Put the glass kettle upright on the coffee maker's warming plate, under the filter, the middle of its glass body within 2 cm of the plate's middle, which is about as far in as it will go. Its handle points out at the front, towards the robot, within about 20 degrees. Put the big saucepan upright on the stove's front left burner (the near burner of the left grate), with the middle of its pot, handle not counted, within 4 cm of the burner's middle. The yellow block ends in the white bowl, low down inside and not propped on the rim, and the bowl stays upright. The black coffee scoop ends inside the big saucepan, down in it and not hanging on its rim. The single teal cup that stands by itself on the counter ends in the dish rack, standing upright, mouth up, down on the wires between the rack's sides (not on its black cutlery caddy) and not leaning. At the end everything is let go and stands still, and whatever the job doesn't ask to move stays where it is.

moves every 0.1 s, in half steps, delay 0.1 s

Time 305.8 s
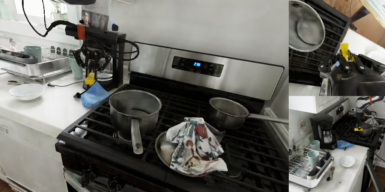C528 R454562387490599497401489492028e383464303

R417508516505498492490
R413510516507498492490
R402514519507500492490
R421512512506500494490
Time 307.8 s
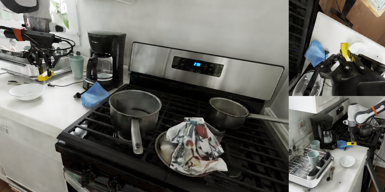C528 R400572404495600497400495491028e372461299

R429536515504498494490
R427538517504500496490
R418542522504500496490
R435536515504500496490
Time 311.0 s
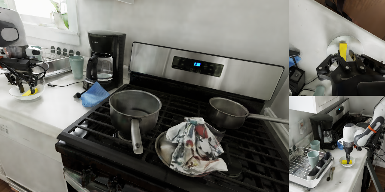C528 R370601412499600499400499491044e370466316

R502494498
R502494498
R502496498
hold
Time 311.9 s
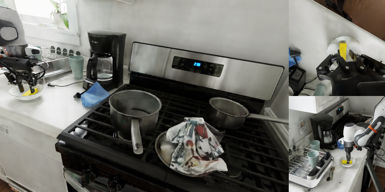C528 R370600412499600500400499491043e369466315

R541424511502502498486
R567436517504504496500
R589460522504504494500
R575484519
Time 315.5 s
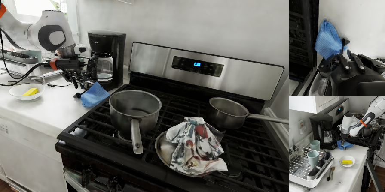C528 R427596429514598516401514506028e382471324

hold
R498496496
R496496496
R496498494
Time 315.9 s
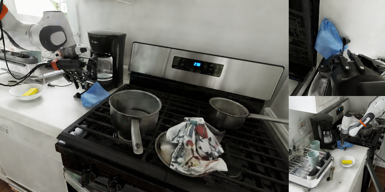C528 R427596429515598516401514505028e382472325

R496498494
R496498494
R496498494
R496498494
R496498494
R502524498
R506552504500504502500
R508560507
R509562511
R507548513
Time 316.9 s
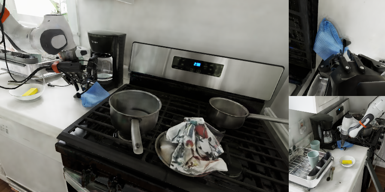C528 R427600429514598516401514505028e383473326

R507532513
R507518515502502500472
R505510514502502500472
R505508514502502500475
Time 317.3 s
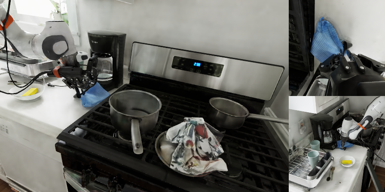C528 R428604428514598516401514505021e383475328

R505508512502502500484
R505508512502502500494
R505508512502504500494
R505508512502504500494
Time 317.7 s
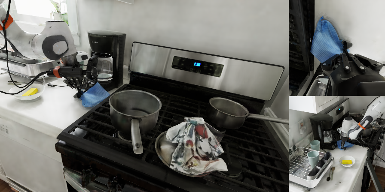C528 R428604429514598516401514505007e383474328

R505508512
R505508512
R505508512
R505508512
R503496510
R501486510
R498456504
R494426500
R488394493
R483368489
R479390484
R476428476
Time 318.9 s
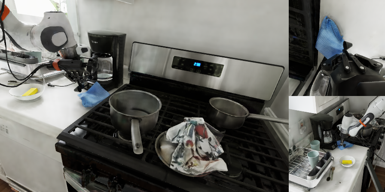C528 R429593430515597518401515506006e382472324

R478468474494502504494
R480492474494502504494
R480500474494502504494
R483498479
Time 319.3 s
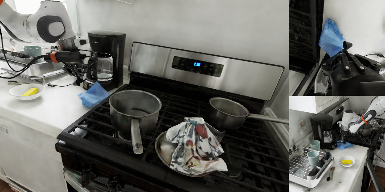C528 R428587430515597518401514506006e381469320

R487494485
R491490489
R494490494
R498494496
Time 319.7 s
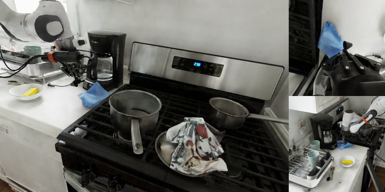C528 R426587428515598516401514507006e380469319

hold
hold
R502504504
R502504504
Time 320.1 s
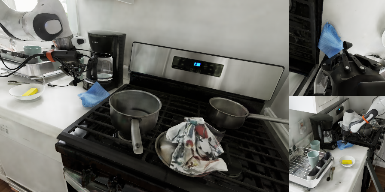C528 R426586427515598516401514507006e380468318

R502502504
R502502504
R502502504
R502502504
R502502504
R519494481
R535484458500498502495
R551474437
R547472437500496504495
R545464429
R542462423500494504495
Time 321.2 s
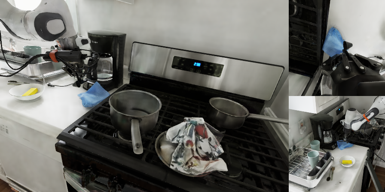C528 R432585421514598516401513508006e380467315

R544460415500494504495
R535466428500494504495
R537466426502494504495
R540466425502494504495
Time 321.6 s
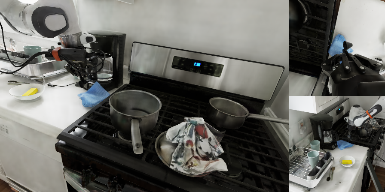C528 R440580412512598516401511508006e380464308

R546464419500494504495
R537470430500494504495
R543470431500494504495
R547472431502494504495
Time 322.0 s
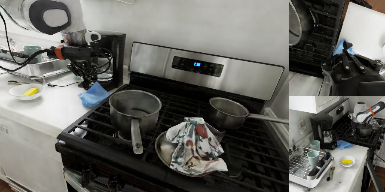C528 R447576403510598516401509508006e380463303

R555470428502494504495
R546476439502494504495
R550476441500494504495
R554478442500494504495
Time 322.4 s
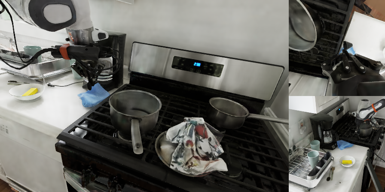C528 R455573394508598517401507508006e380462299

R564476440500494504495
R558478452502494504495
R565478457502494504495
R571480461502494504495
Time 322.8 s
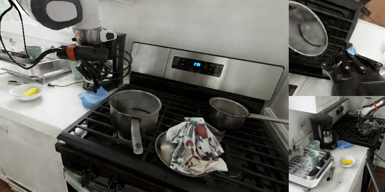C528 R463571386507598517400505507006e380462297

R583480458500494504495
R573486467500494502495
R580490472500494502495
R586494474500494504495
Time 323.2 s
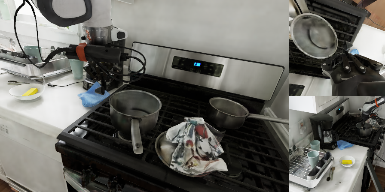C528 R472568379505598517400504507006e382462297

R596496471500494504495
R584498476498494504495
R588504474498494504495
R590508474498494504495
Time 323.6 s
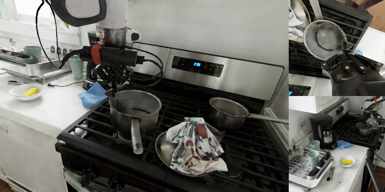C528 R482568374503598518400502507006e387464300

R600510471500494504495
R586508476
R576532479
R565554485
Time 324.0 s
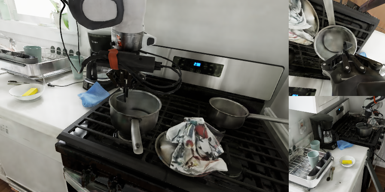C528 R493569369501598518400500506006e392466304

R549550491
R540564495
R534566500
R530558502
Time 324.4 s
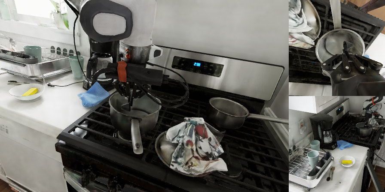C528 R497577367499599517400498506006e397469308

R526556502
R524550502
R520544501502496496495
R518540501502496496495
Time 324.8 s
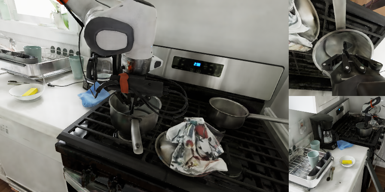C528 R498586367498599516400497506006e400472311

R518534499502496496495
R518526499504498494495
R518522499504498494495
R516522499504496494495
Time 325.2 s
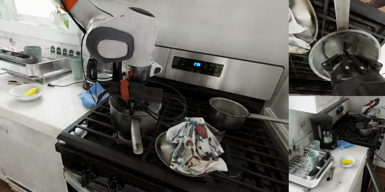C528 R499590368498599516400497506006e402473313

R514522499502496494495
R512520499502496494495
R512518499502496496495
R512514499502496496495
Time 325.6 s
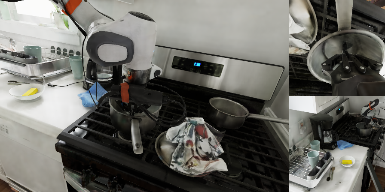C528 R499592368498599516400498505006e402474313

R512512497502496496523
R512512497502498496523
R512512497502498496522
R512510499504498496513
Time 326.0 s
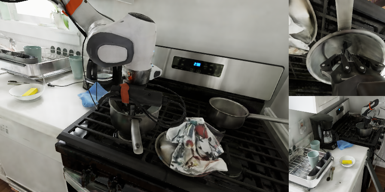C528 R499592368498599516400497505020e403474313

R514508499504496494500
R512506499502496496500
R506504496
hold
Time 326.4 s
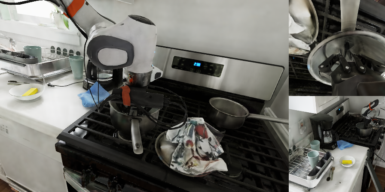C528 R500593367500599517400499504029e403474313

hold
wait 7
R500460500
R500422500
R500386500
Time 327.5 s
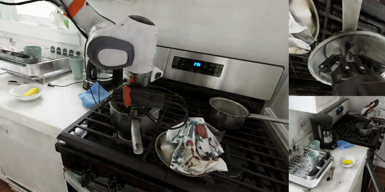C528 R501593368500598518400500504029e403474313

R496360498
R491354483496502502540
R486356473494504502540
R481364463492504503540
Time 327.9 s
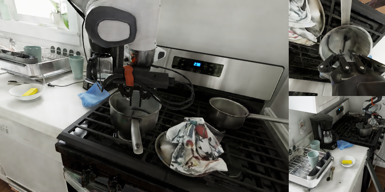C528 R501575369501598521400501502035e398470308

R477368456492504503540
R483408463492504503540
R488444471492504503531
R494478477490506503522
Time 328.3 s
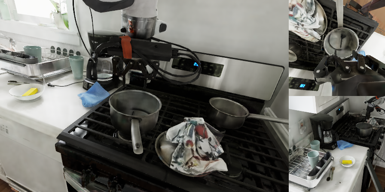C528 R499557366501598522400501502072e393466301

R497496482490506503513
R497502484488504503500
R497502484490504503500
R499500488492504503500
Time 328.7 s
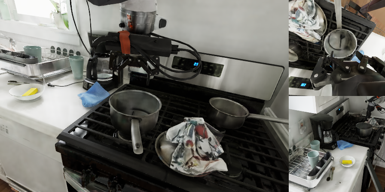C528 R498556364501598520400500503089e392465300

R502496494494502502500
R504494498
R506496502
R506500504
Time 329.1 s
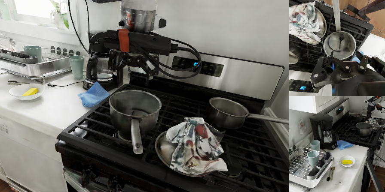C528 R497556363500598517400499504089e392465300

R504502502
hold
hold
hold
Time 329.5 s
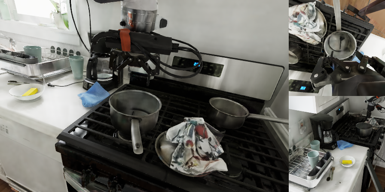C528 R498556363500599517400499504089e392466301

hold
hold
hold
hold
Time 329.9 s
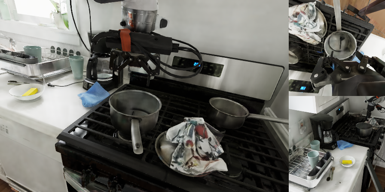C528 R498556363500599517400500504089e392466301

hold
hold
hold
hold
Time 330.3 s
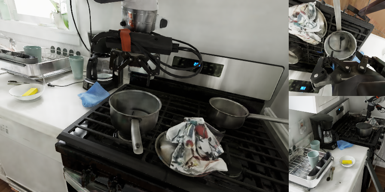C528 R498556363500599517400500504089e392466301

hold
hold
hold
hold
